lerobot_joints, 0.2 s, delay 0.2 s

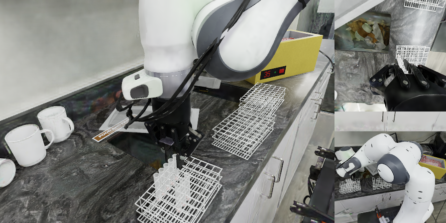R joints 31 16 15 -122 -5 138 -54, 396 410 71, 0 1 -100, -98 -21 0, 27. Camera 105 671 414, 66 -57 -49, -68 -73 -7
{"j1.pos": 30.7, "j2.pos": 15.7, "j3.pos": 15.2, "j4.pos": -122.5, "j5.pos": -4.6, "j6.pos": 137.6, "j7.pos": -54.3, "grip.pos": 30}

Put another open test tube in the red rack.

{"j1.pos": 30.8, "j2.pos": 15.6, "j3.pos": 15.1, "j4.pos": -122.5, "j5.pos": -4.9, "j6.pos": 137.4, "j7.pos": -54.0, "grip.pos": 0}
